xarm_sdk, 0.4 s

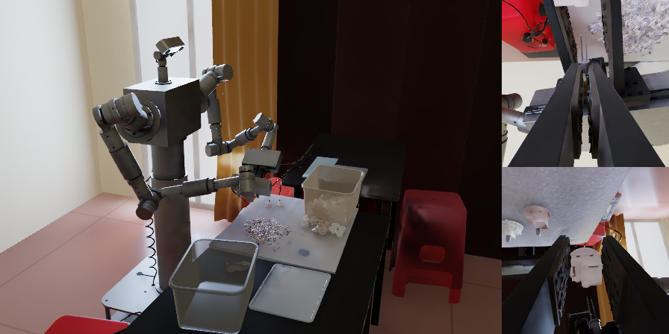R 339 8 75, -16 76 -63, -99 -13 9, 21. L 339 -1 124, 0 -84 -54, 100 -1 2, 3. Camera 936 -1678 843, -32 88 -34, 94 34 0
right.set_servo_cartesian([338.9, 8.4, 75.0, 171.5, 50.2, -89.1])
right.set_gripper_position(227)
left.set_servo_cartesian([338.8, -1.1, 124.0, 177.6, 57.4, 87.2])
left.set_gripper_position(27)

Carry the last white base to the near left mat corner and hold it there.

right.set_servo_cartesian([339.1, 8.2, 75.0, 171.5, 50.2, -89.1])
right.set_gripper_position(166)
left.set_servo_cartesian([337.2, -1.0, 121.8, 177.2, 57.3, 86.8])
left.set_gripper_position(0)
